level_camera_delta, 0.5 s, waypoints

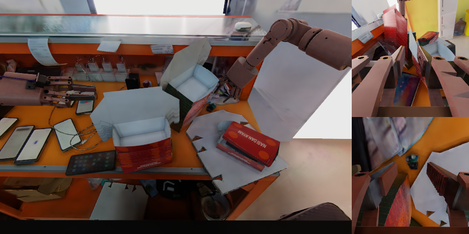R 203 476 593, -29 92 25, 65 38 -66, 50. L -251 300 387, 93 27 24, 16 30 -94, 22. Base. Head 0 46. Camera 575, 0 72 69, 100 0 0

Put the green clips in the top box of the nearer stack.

R488546512500500500496 L500500500500500500501 B500500500 E500500
